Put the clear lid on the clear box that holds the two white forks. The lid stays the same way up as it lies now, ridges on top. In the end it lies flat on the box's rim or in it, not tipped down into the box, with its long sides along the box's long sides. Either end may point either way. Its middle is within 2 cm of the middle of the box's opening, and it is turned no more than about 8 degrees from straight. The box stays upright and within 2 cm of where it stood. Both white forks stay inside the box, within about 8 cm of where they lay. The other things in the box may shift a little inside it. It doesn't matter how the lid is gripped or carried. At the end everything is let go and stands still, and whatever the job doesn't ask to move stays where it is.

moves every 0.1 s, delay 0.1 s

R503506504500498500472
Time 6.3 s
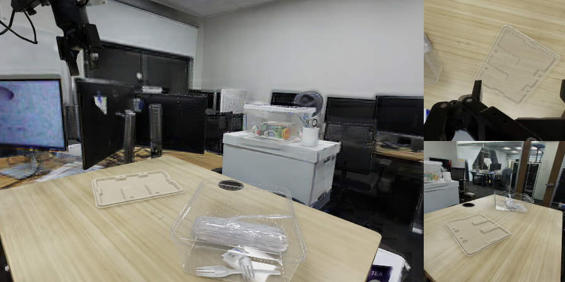C513 R417496408519598499416517552088e350430302

R506513508500496501472
R512524515500491502475
R517534521500487502485
R516532519500488502495
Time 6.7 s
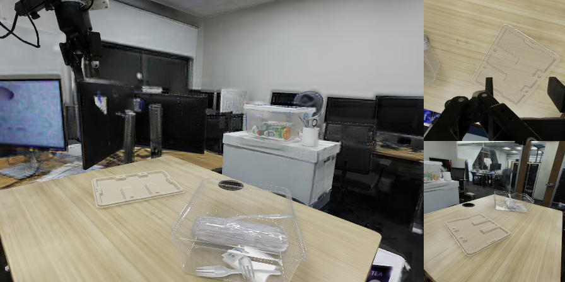C513 R419499410518598500414516548062e351430304

R516535519500486503500
R515536520501483503500
R514535519501483503500
R513538519501481504500
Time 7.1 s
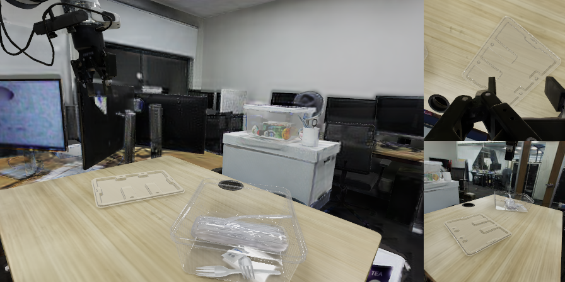C513 R423509416516599501408515536060e356429310

R512541519501480504500
R509535516501482504500
R508537516501481504500
R508539516501480505500
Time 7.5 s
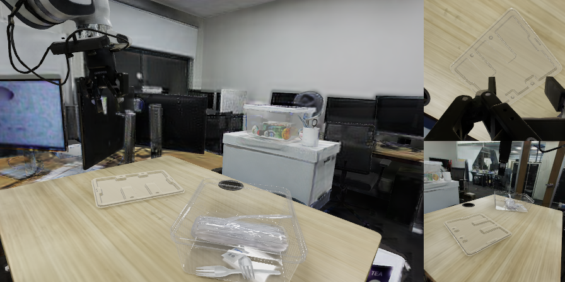C513 R428521420513599502403513519060e362430317

R506532514501483504500
R507536513501482504500
R507539514501480504500
R505532512501483504500
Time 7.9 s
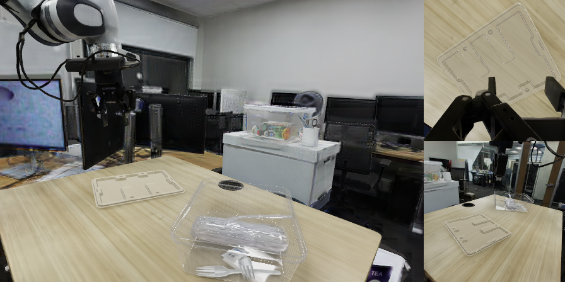C513 R430531424509600502400509502060e366431323

R505536511501482504500
R505539512500481504500
R505533511501483503500
R505537511500483503500
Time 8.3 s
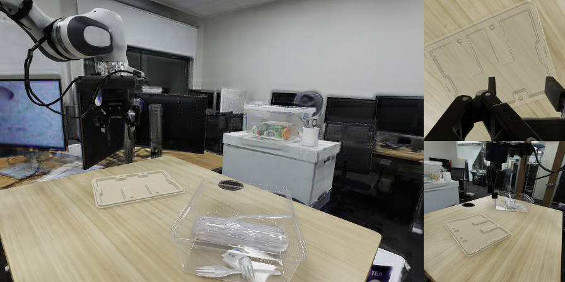C513 R431542426506600502401506484060e371433329

R506540511500482504500
R505537511500483504500
R506540511500483503500
R507540511501484503500
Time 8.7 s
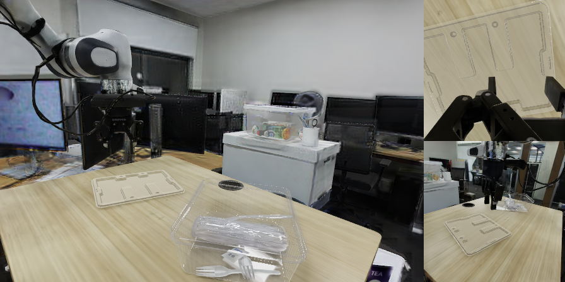C513 R432554427503600500405503468060e375435335

R507538510501486503500
R507532509501488502500
R506526509501491502500
R505521508502494501500
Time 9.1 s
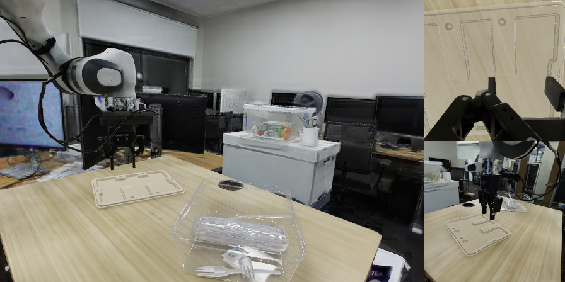C513 R432566428501600499410500456060e380439341

R505517507502495501500
R504514506502496501500
R504511506502497501500
R505509506502497500500
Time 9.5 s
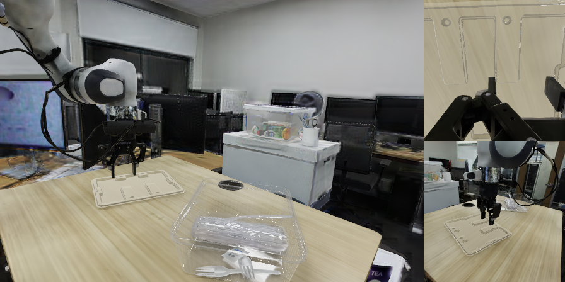C513 R433571428500600498412499452060e382441344

R505509506502497500500
R504509506502497500500
R504509505502497500500
R504506505
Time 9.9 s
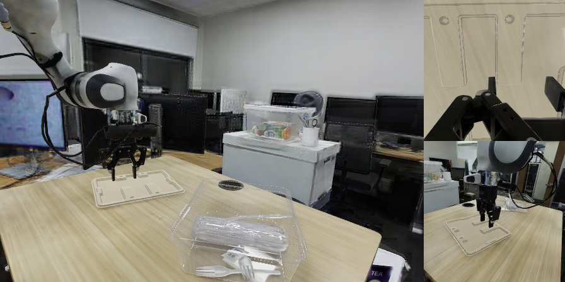C513 R433574429500600498413499451060e383442346

R504503505
R504500505
R504499505
R504499504
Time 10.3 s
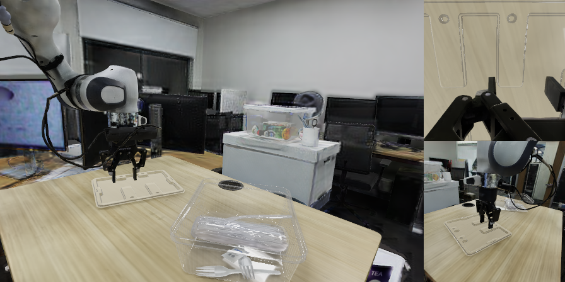C513 R433576429500600499413499450060e384443346

R502500502
hold
hold
hold
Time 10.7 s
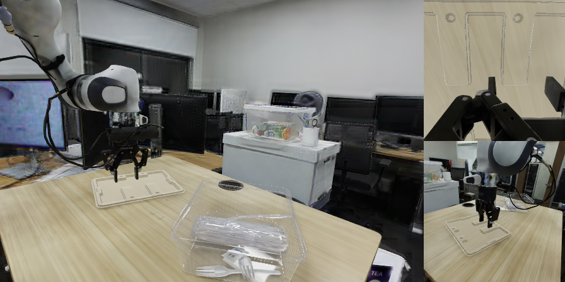C513 R434575430500600500414500449060e384443346

hold
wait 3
R500506500
R501511500
R501515500
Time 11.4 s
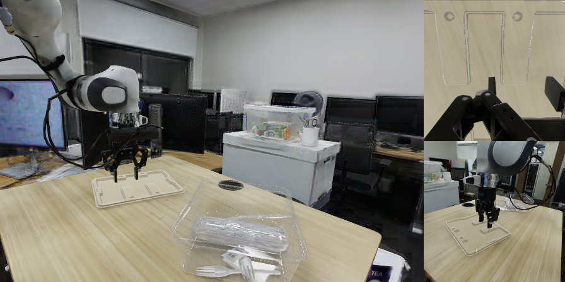C513 R434576430500600500414500449060e384443347

R501516500
R501514500
R501509500
R502507500
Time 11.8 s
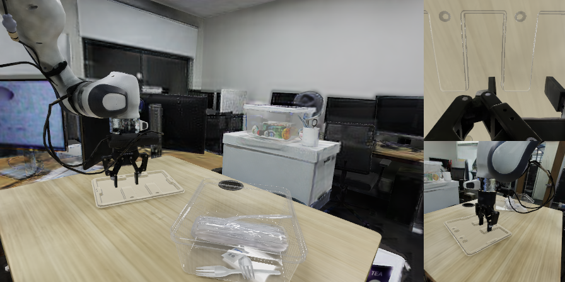C513 R434580430500600500414500449060e386444348

R502507500
R502508500
R501508500
R501506500
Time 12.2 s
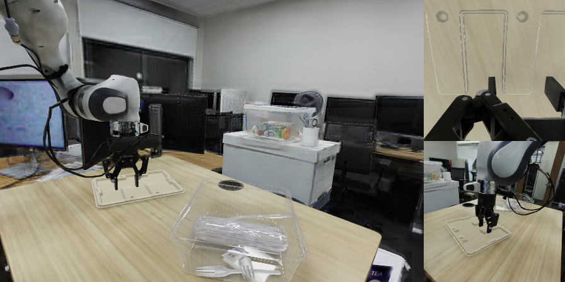C513 R434582430499600500414500449060e386445349

R501503500
hold
hold
hold
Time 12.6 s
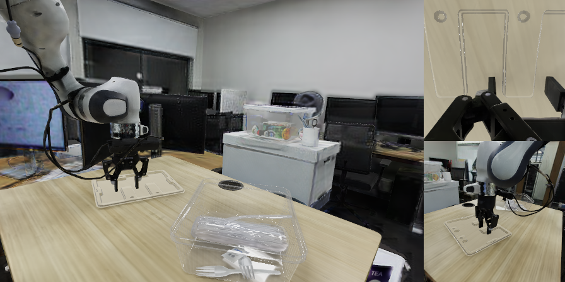C513 R434583430499600500414500449060e387446350

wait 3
R501500499499500500460
R501500499499500500460
R501500499499500500460
R501500499499500500460
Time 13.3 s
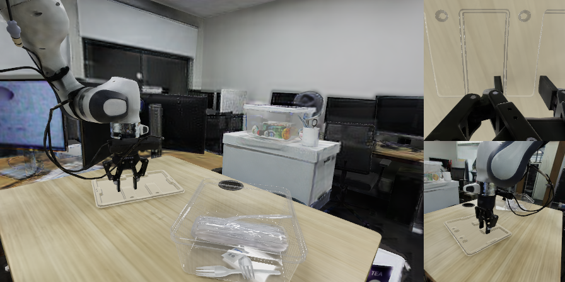C513 R434583430499600500414500449042e387446350

R500500499499500500463
R500500498499500500467
R500500498499500500467
R500500498499500500467
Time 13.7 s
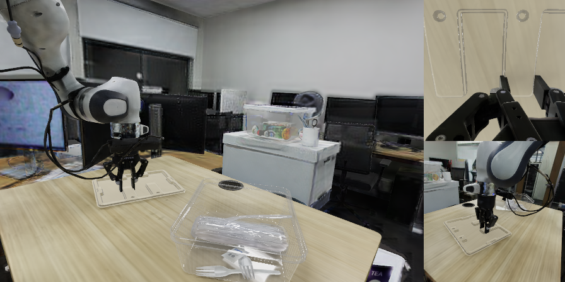C513 R434583431500600500414500449034e387446350

hold
hold
hold
hold
hold
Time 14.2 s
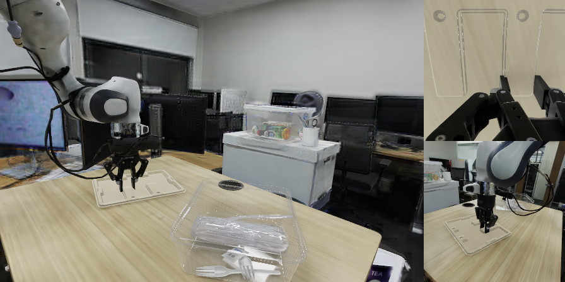C513 R434583430500600500414500449034e387446350

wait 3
R499493499
R499485499
R502468497
R504453495
R513437487502496499490
R520428479502491499490
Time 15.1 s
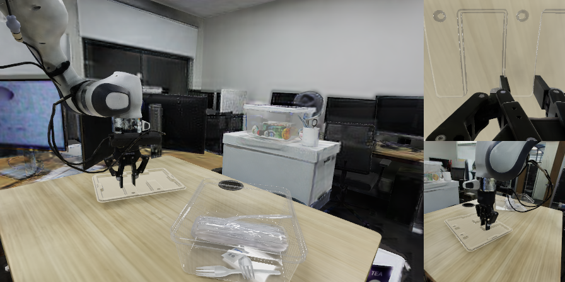C513 R435578429499600498414498449034e386444348

R530431466503487500490
R537437458503485500490
R536451458503485501490
R530463461503486501490
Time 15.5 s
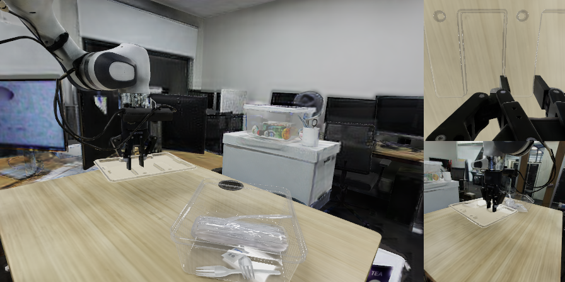C513 R446559421500600497420498440034e382438338

R524472467503486501490
R512481479504490501490
R512483480504489502490
R515483477504488502490
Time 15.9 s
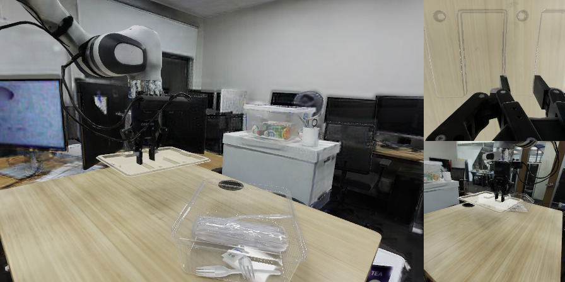C513 R456552410501600496428498431034e381436333

R521480472504487502490
R516482479504490501490
R518481479504490501490
R519481479504489501490
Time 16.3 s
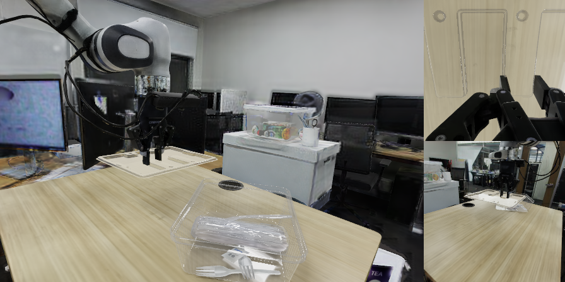C513 R463549402500600496436497423034e382435330

R524480475504487501490
R519482482505490501490
R521483481505490501490
R522483480505489501490
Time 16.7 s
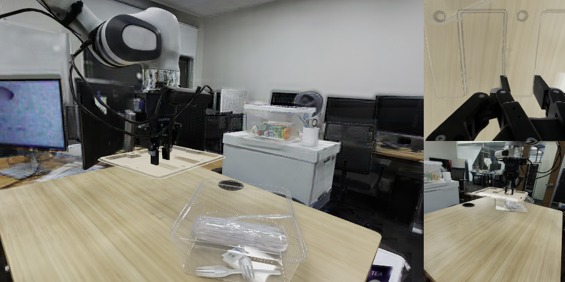C513 R470546394500600496444497417034e382435328

R525482476504487501490
R519484483504490501490
R521485482505491501490
R523486481505490501490
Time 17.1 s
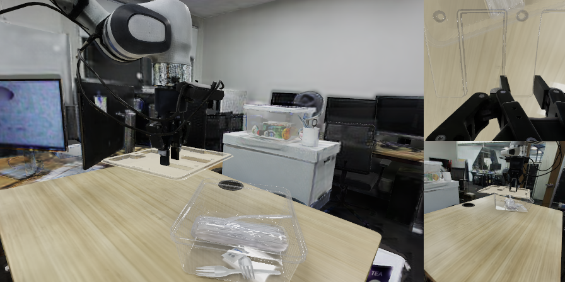C513 R478543385500600496453496412034e383435326

R528486478505488501490
R522488484504491501490
R524489485504492501490
R523491488504492501490
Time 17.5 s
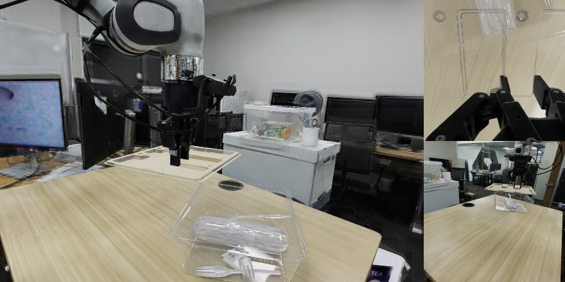C513 R484540376500600496461496408034e385435325

R524493488505492501490
R523494489505493501490
R518495494505495501490
R515495497504496500490
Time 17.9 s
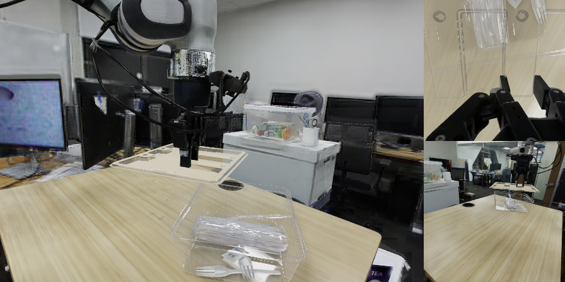C513 R490539370500600496467496406034e386435324

R513495500504496500490
R511495501504496500490
R511495500504497501490
R511496500504497501490
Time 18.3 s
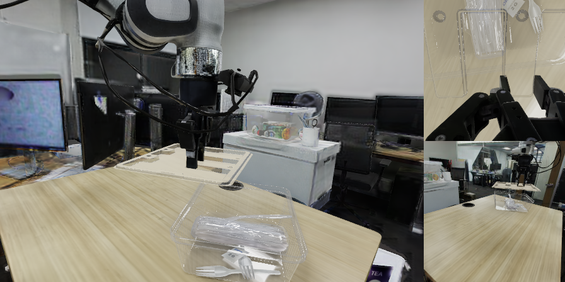C513 R493538368500600496470496405034e388436324

R511496500504497500490
R511496501505497500490
R509496502505498500490
R507496504505498500490
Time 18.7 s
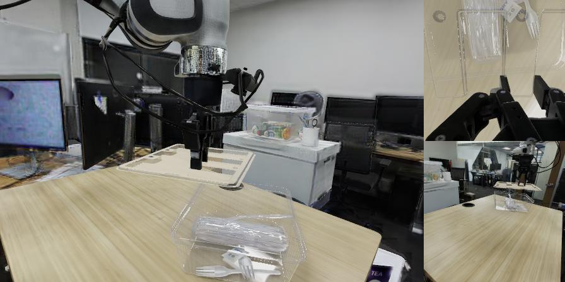C513 R496538365500600496471496404034e389436324

R505497506505499500490
R504497508505499501490
R503497508504499501490
R503497508504499500490
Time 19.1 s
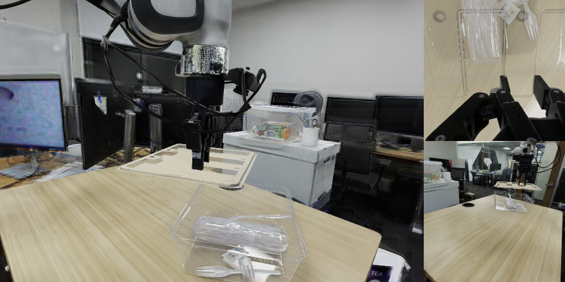C513 R496537365500600496472496404034e389436324

R503498506504499500490
R502499504
R502500503
R501500502
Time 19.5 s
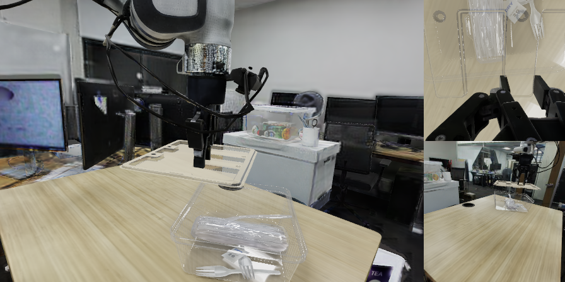C513 R497537366499600500472499404034e390437324

R500501502
hold
hold
hold
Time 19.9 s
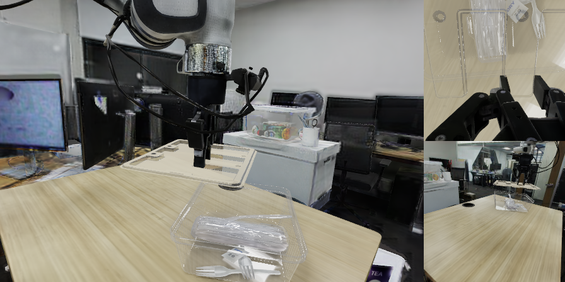C513 R497537367499600500473500404034e390437324

hold
hold
hold
hold
hold
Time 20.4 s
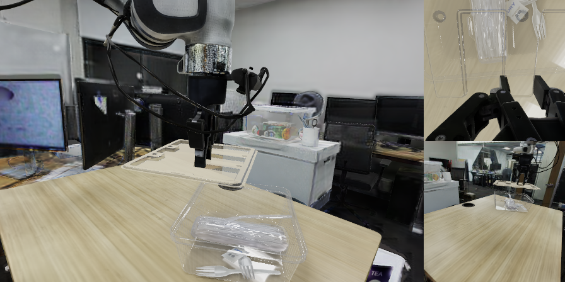C513 R497537367499600500473500404034e390437324

hold
R505502498
R511504496
R521508492
R530510490
R539515489
R545519489
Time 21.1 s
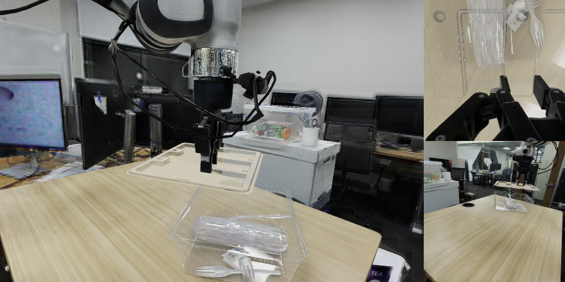C513 R502539364500600500472500404034e393438325

R539517492
R538522493
R536525494
R532523495
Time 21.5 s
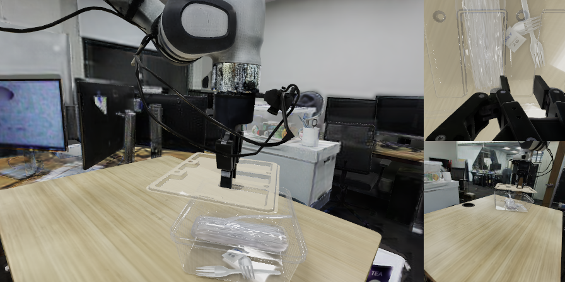C513 R512545361500600500472500404034e402443327

R527525496
R521523497
R517521499
R513515500
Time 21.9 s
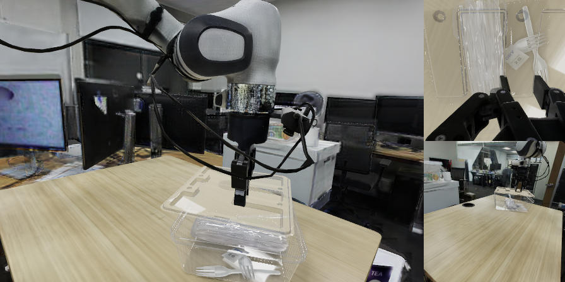C513 R518553359499600500472500404034e408448328

R510512501
R507509501
R506508501e508506497
R505508501e507505496
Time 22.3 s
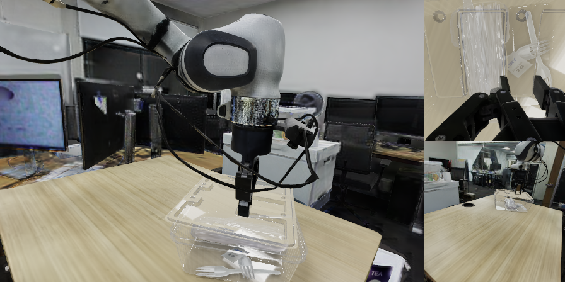C513 R520558359499600500472500404034e411451329

R505506500
R505506498
R504507498497498499490
R504506499497498499490
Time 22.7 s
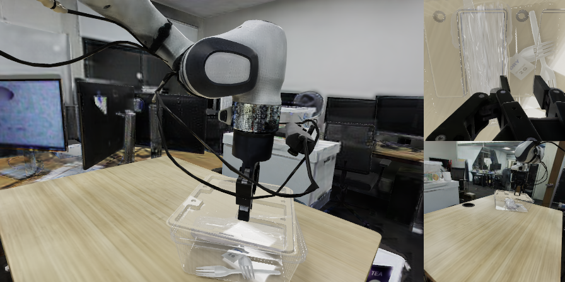C513 R520561359499600502471502404034e412451328

R503504499497498499490
R502503499498498500490
R502503498498498500490
R502503498498498500490
R502503498498498500490
R502503498
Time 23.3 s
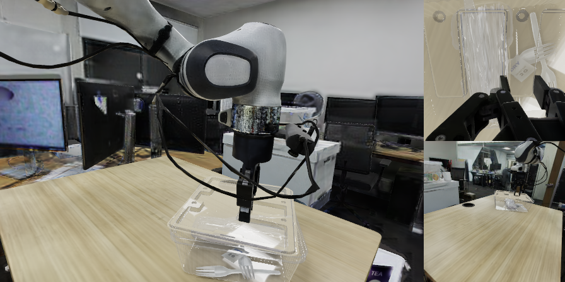C513 R520561359500600501472501404034e413452328

R502502499
R502502499
R502501499
hold
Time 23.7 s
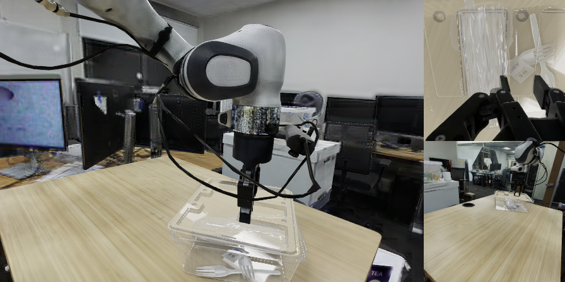C513 R521561359500600500473500404034e413452328

hold
hold
hold
R498501499
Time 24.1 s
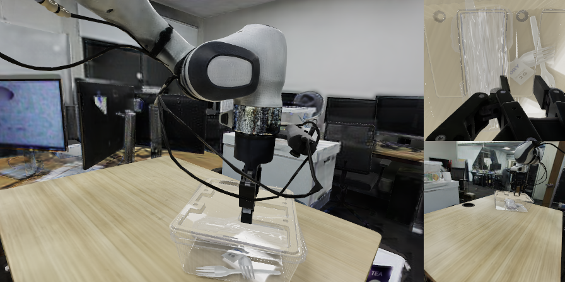C513 R521562359500600500473500404034e413452328

R498501499
R498501500
R498501499
R498501499
R498501499
R498501500
R498501500
R498501500
R498501500
R498501500
R498501500499500501522
R498501499499500501522
R498501500499500501522
R499500501500501500514
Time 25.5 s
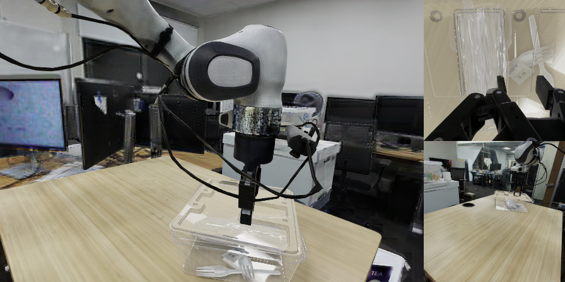C513 R521562359499600499474499404045e413452328

R501499503500501499505
R501498503
R501498503
R501498502
